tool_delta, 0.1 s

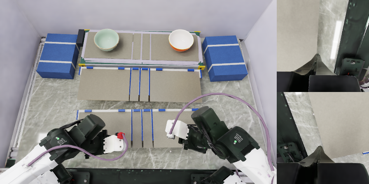R 187 750 130, -42 90 14, 21 -5 98, 0. L -142 781 117, 44 89 6, 9 2 -100, 0. Camera 914, 0 91 41, 100 0 0

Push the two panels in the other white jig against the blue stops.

R483520456483492545501 L488474441518494458500
